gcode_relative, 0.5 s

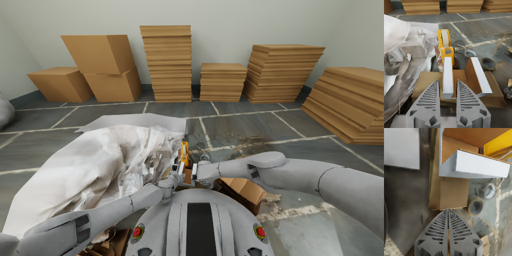R 473 -96 107, 32 -16 -93, 94 -9 34, 0. L 513 118 159, 66 -11 -74, -16 -99 0, 51. Base. Camera 44 25 976, 78 0 -63, 0 -100 0

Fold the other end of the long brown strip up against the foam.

T2 G91 G1 X2.5 Y0.3 Z-2.2 A0.0 B0.0 C0.0 S51.7
